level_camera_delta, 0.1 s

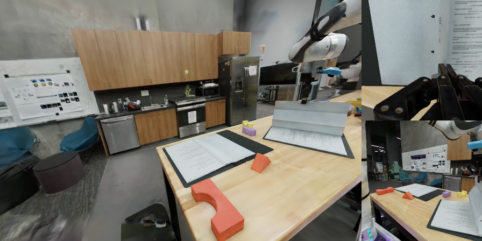R 698 180 712, 3 100 5, -72 6 -69, 1. Camera 369, -3 30 95, 100 10 0

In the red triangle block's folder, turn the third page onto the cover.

R507502516495498503499
